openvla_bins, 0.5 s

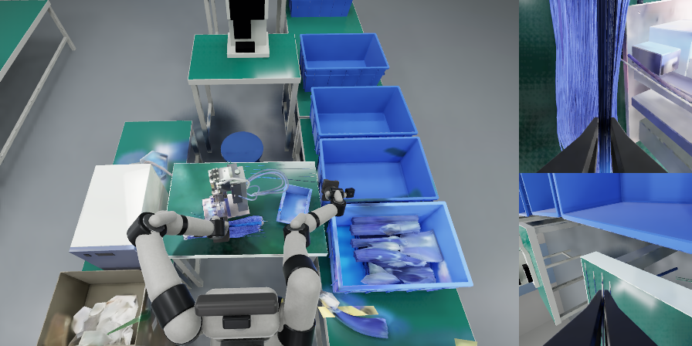R 328 51 1405, 4 -36 93, -8 93 36, 1. L -164 239 1279, -4 7 100, -8 -99 7, 10. Camera 1288, 0 -53 -85

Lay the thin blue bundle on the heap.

128 128 128 128 128 128 0 128 133 139 127 129 130 11
